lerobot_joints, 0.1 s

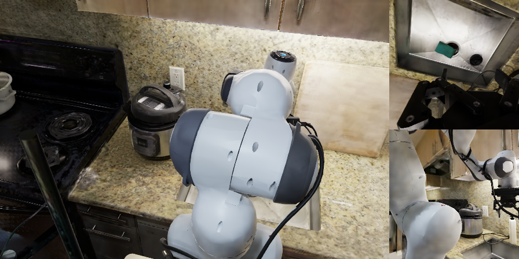R joints 3 -24 -11 -144 1 132 -24, 456 -48 393, 20 6 -98, -27 96 1, 84. Camera -416 -33 1098, 76 18 -62, 23 -97 0
{"j1.pos": 3.2, "j2.pos": -24.4, "j3.pos": -11.5, "j4.pos": -144.2, "j5.pos": 1.2, "j6.pos": 131.6, "j7.pos": -23.9, "grip.pos": 100}

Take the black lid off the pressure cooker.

{"j1.pos": 7.8, "j2.pos": -25.1, "j3.pos": -5.6, "j4.pos": -143.9, "j5.pos": -0.7, "j6.pos": 135.5, "j7.pos": -24.2, "grip.pos": 100}
